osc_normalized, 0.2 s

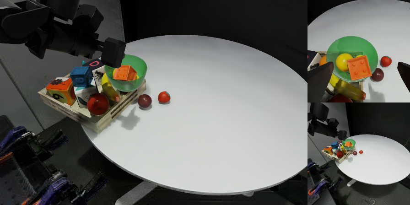R 474 5 246, 81 18 -56, 20 -98 -1, 85. Camera 205 -414 487, 54 51 -67, 68 -74 -1

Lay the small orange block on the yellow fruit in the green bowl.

done
